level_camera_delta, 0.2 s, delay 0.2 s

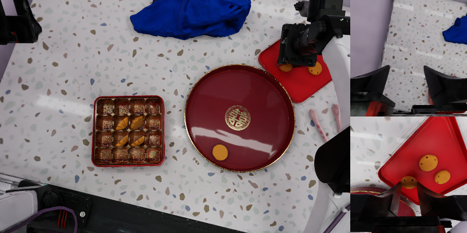R 323 703 312, 5 94 32, 99 -2 -10, 41. L -337 515 309, 1 71 70, 100 0 -1, 89. Camera 735, 1 98 21, 100 -1 0

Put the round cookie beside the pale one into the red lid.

R501497508504498502490 L500500500
